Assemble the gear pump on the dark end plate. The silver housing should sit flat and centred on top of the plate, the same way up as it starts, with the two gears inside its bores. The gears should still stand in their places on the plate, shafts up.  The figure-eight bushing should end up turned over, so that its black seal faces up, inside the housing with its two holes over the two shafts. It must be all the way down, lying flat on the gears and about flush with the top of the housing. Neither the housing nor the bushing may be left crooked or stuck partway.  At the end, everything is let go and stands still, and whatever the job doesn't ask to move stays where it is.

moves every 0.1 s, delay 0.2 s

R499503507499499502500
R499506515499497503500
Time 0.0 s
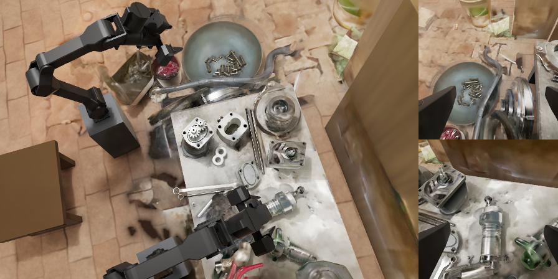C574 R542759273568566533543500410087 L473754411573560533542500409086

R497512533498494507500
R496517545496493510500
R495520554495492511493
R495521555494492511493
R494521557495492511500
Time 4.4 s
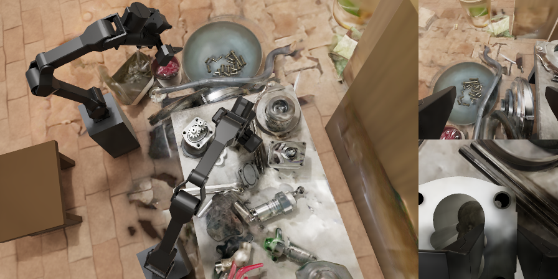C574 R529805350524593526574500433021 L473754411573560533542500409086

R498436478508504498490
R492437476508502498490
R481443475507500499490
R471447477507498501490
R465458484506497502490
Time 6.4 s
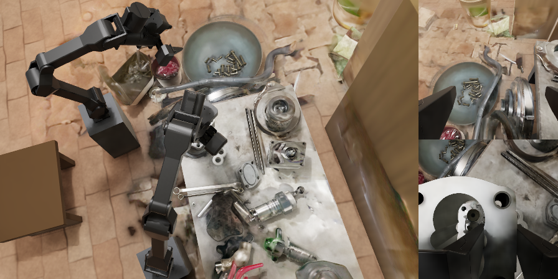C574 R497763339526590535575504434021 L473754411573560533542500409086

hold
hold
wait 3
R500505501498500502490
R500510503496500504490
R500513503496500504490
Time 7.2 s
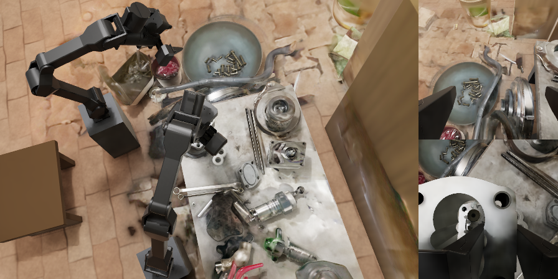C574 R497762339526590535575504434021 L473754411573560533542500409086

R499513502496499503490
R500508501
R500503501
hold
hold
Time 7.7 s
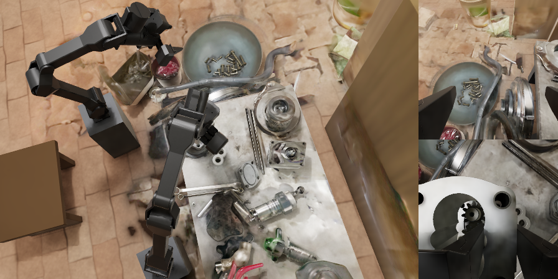C574 R497767340522593530574504433021 L473754411573560533542500409086

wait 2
R500504501499501500490
R499507501497501499490
R500509502497501500490
R500509502497500500490
R501509501498500501490
R500510502497500501490
R500515502
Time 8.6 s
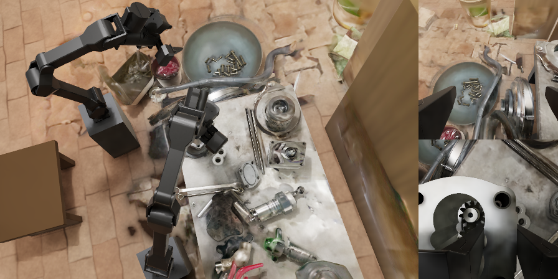C574 R497771340522594527574502433021 L473754411573560533542500409086

R501518502
R500520501
R500518500
R500513500
R500510500
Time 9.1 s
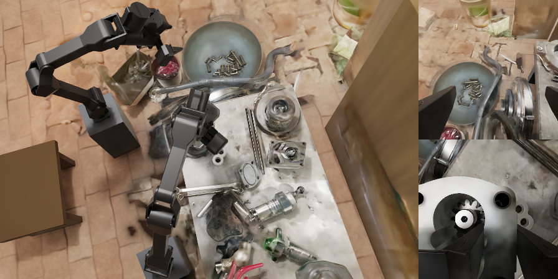C574 R497779341521595524574501433021 L473754411573560533542500409086

R500507500
R500505500499500500490
R500505499
R500503500
R500504499
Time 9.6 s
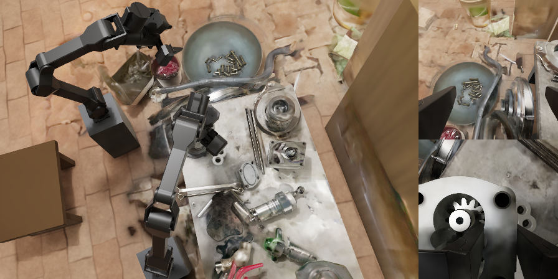C574 R497782341522594525574501433021 L473754411573560533542500409086

R500503499
R500503499
R500503500
R500503500
R500502500
hold
R501501499499500500514
R501501498
R501501499500500500511
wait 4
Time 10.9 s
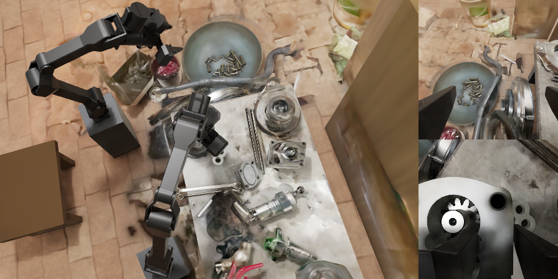C574 R498783341522595524574501432030 L473754411573560533542500409086

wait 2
R499495500
R500491499
R499483500
R499481500
R500483500
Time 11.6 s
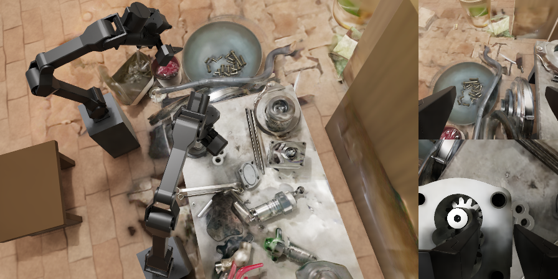C574 R497780341522594525574501433031 L473754411573560533542500409086

R500489500
R500496500
hold
hold
hold
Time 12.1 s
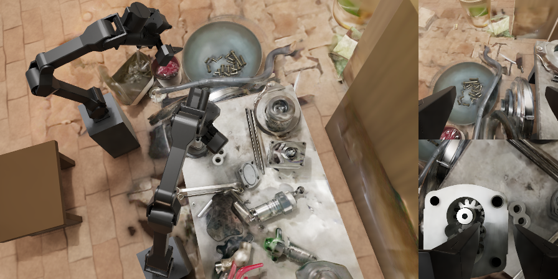C574 R497774341522594525574501433031 L473754411573560533542500409086

R504499494501498501500 L502500492497500500500
R509497487503497501500 L504500484494500501500
R515497474508494500509 L508498467486500502500
R519498464511492499509 L511497453481500504500
R517511466511490498509 L514497443477500504492
R511522472510490497500 L514497441477499505492
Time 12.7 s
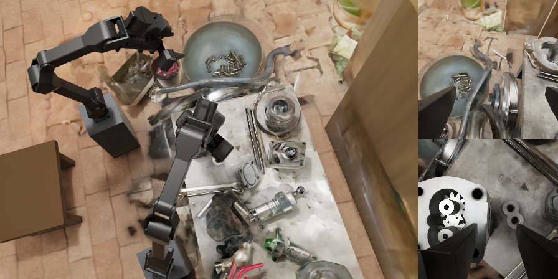C574 R502773333519593532577506437038 L476753402571565525541489409086

R506542480509489494510 L514496440477499506494
R503554485510488492508 L514495440477498506500
R501561495509488491509 L513496440477498506492
R500561502509489490505 L513495440478498506500
R502552506506492491500 L513495440478497507495
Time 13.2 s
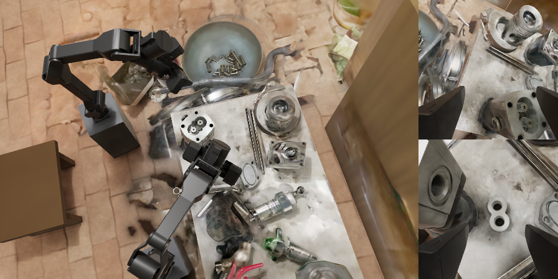C574 R506791321518584552589509454052 L483751372565576498546459421070

R503543508505494491500 L513494441479497507500
R503529508503497494500 L511495449482497507500
R502519505502499495500 L510496457484497506500
R502505504501500497500 L506498471490498504500
R501502501 L504498482494499502500
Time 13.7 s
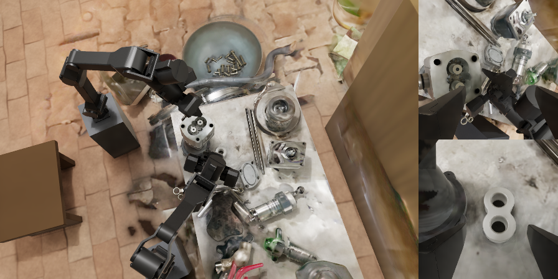C574 R506812324522575562594501466056 L489749344557578474555440442066

L502499493
L501500498
hold
hold
hold
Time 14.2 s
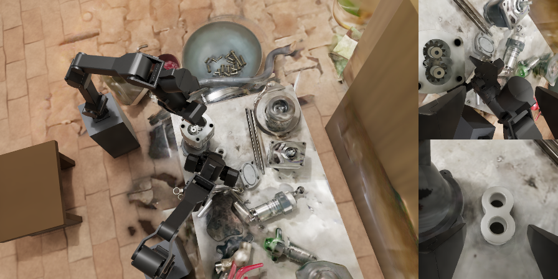C574 R507813324523575562594499465056 L491748337555577468557438447066

hold
R501506502
R503513503500499500500
R503519506
R504523507
R502518507
R502511505
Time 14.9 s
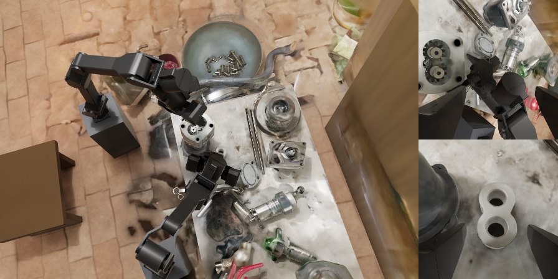C574 R508819326523575562594499466056 L491748337555577468557438447066

R501505502500500500463
R500502500500500500463
R500499500501500500477
R500500499500500500483
R500500500500500500483
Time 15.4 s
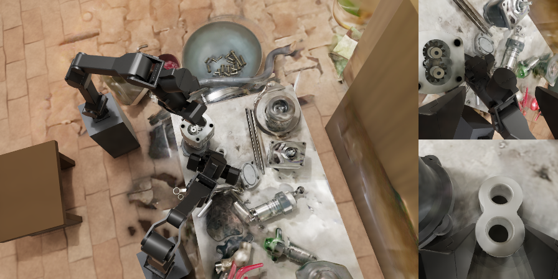C574 R508823327523575562594499467036 L491748337555577468558438447066

R500499500500500500483
hold
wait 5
R499493498
R498485495
R496473491511506505490
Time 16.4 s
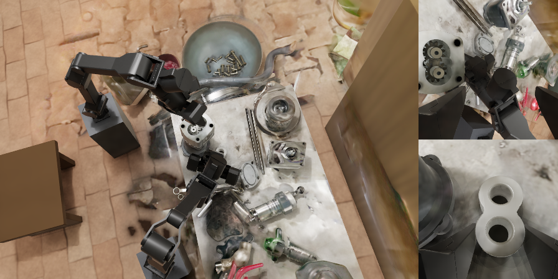C574 R508823327522575562594500467036 L491748337555577468558438447066

R494465488521511511490
R494462489526515518490
R495461491526516522490
R496463494526516525490
R497465496526515527490
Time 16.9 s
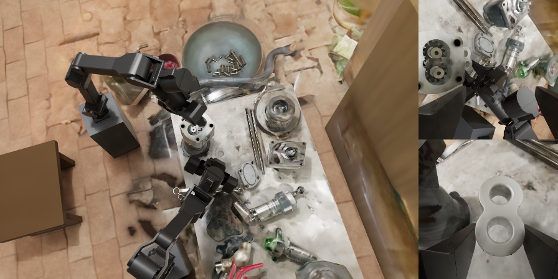C574 R506808322522561576585526455036 L491748337555577468558438447066

R496466498525514528490
R496466499525513529490
R494466500524510530490
R493467501524508530490
R493467502524506531490
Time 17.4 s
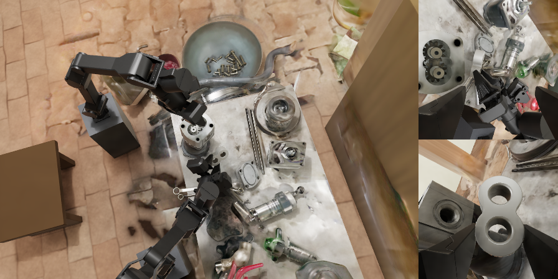C574 R504791321522535591546578459036 L491748337555577468558438447066

R493466502525505531490
R492466503525503532490
R491467504524501532490
R490469505524499533490
R490469506524498533490
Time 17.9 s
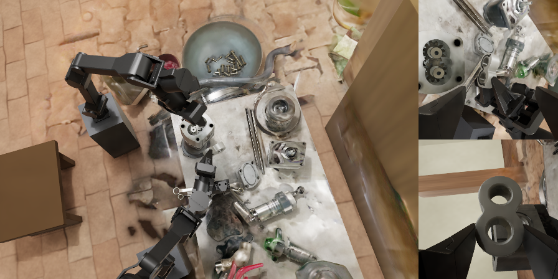C574 R501775322521507598492600495036 L491748337555577468558438447066

R489471507524497532490
R490473507523497532490
R492477506520497527490
R494481505517497523490
R496488503511497515490
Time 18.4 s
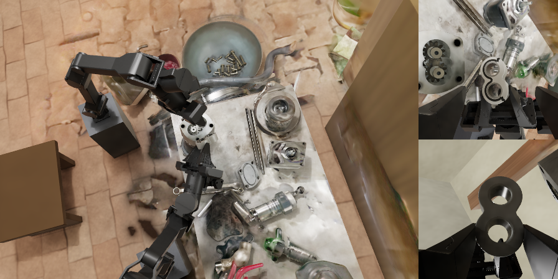C574 R496761326523480595441575530036 L491748337555577468557438447066

R497492502507498510490
R499496501503499504490
R499498501
hold
hold
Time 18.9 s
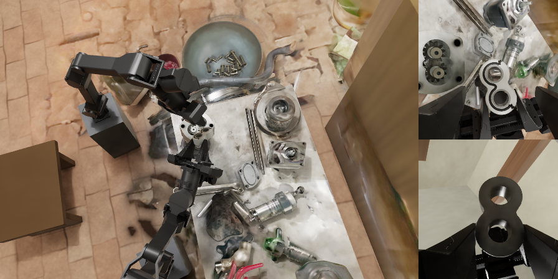C574 R494757328525471592427557538036 L491748337555577468557438447066

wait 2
L504507497499499500500
L507515495498499500500
L513523491
L517527490498500500500
L514521492
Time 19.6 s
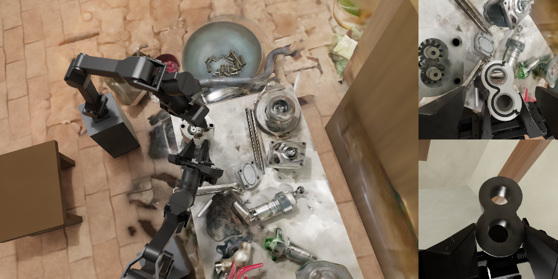C574 R494756328525471592427557538036 L493752336555577468558437449066

L509514495
L504505497500500500460
L501502499500500500460
L500500500500500500469
L500500500500500500484
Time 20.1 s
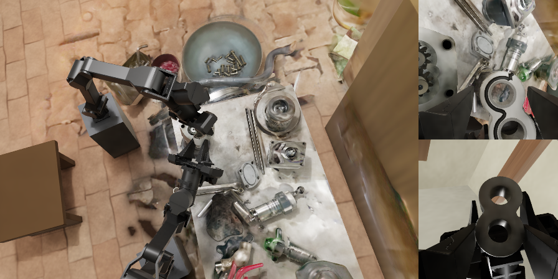C574 R494756328525471592427557538036 L498760333555576466558436449044

L500500500500500500485
L500499500500500500485
hold
hold
hold
hold
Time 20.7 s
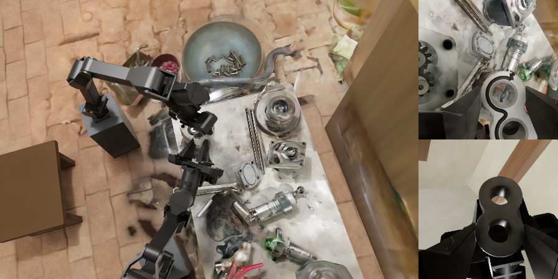C574 R494756328525471592427557538036 L498760333555577467558436449036

hold
hold
R500500500500500500527
R500500500500500500527
R501500500500500500522
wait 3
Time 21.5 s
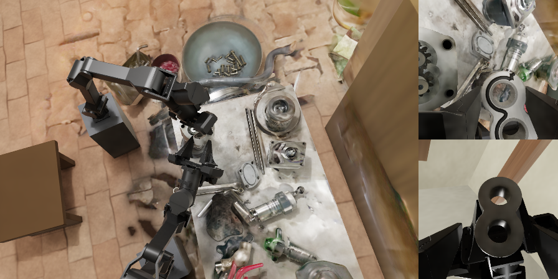C574 R494756328525471592427557538063 L498760333555576467558436449036

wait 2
R497503492
R495506485
R492510473 L499503504505500501490
R490512466 L498506507509500502490
R492510473 L494512516519502504490
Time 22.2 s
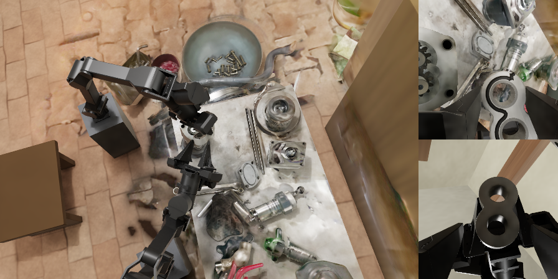C574 R493758323525471592427557538062 L498760333555577467558437449036

R495506482 L492516524527503506490
R498503492 L490518528533505508490
R499501497 L491518528534505509490
L493516522529505508490
L495513517524505507490
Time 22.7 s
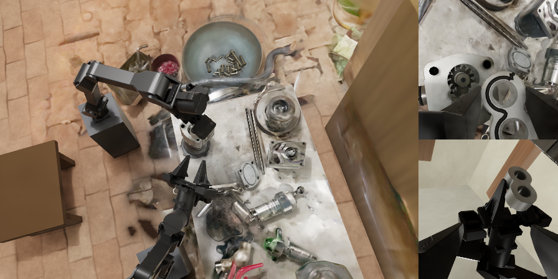C574 R490761314525471592427557538062 L494767343546589498559468426036

L497508510516504505490
L498505506510502503490
L499503502504501501490
hold
hold
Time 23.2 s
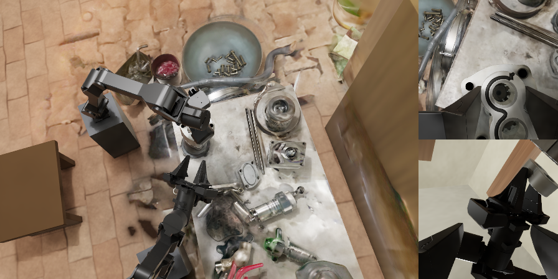C574 R490761314525471592427557538062 L492771349538590523555497417036

hold
hold
L500503499
L499506498
L500508498
L500508499
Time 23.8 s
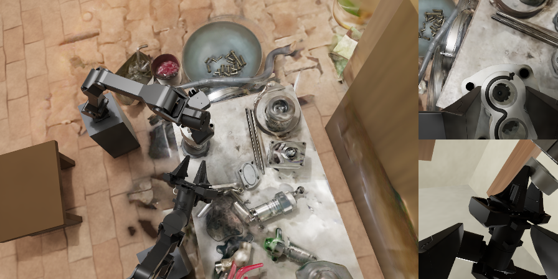C574 R490761314525471592427557538062 L492772349538590523555498417036

L500508500
L500506500
L500506500
L500507500
L500507500
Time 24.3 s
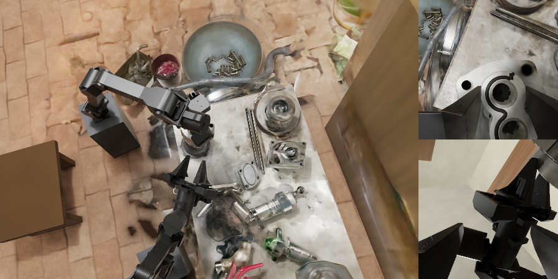C574 R490761314525471592427557538062 L492776348538590523555498416036

L500506500
L500503500
hold
hold
hold
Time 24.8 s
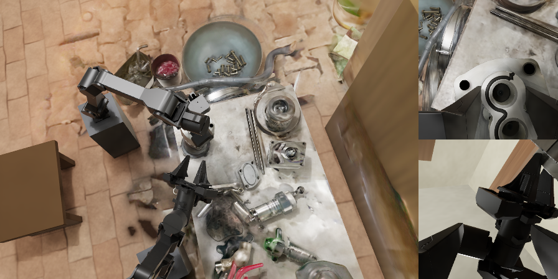C574 R490761314525471592427557538062 L492778348539589523555498416036

L500501500500499501523
L500501500500500501523
L500501500500500501519
hold
hold
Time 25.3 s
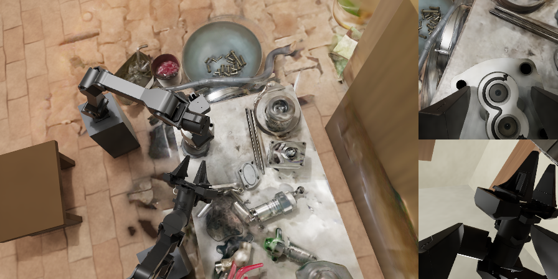C574 R490761314525471592427557538062 L492778348539589522555497417058

hold
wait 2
L500493500500500499500
L500486500500500498500
L500473500499500496500
L498463500498500494500
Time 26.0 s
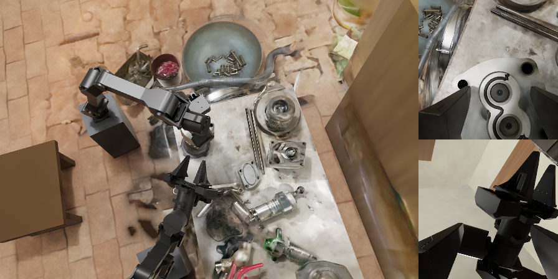C574 R490761314525471592427557538062 L492777348538590523555498417057

L497469500498500495500
L498480500499500496500
L499490500
L500495499
L500497499
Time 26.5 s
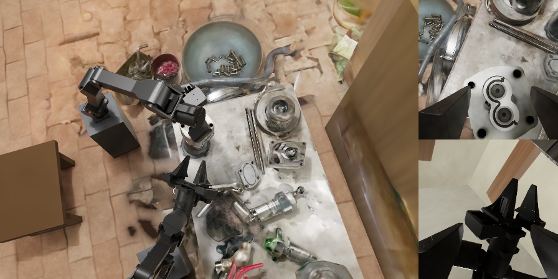C574 R490761314525471592427557538062 L491766349543588522555494417057

L500497499
L500497499
L500497499
hold
hold
hold
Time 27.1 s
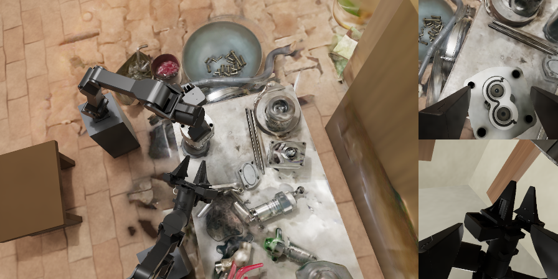C574 R490761314525471592427557538062 L491765348543587522555493417057

hold
hold
hold
hold
hold
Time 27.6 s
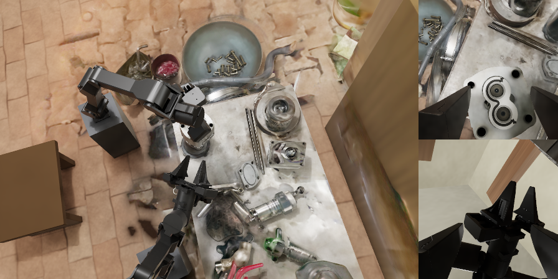C574 R490761314525471592427557538062 L491765348544587522555493417057

hold
hold
hold
hold
hold
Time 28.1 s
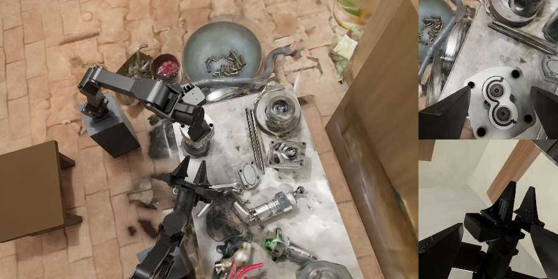C574 R490761314525471592427557538062 L491765348544587522555493417057

done
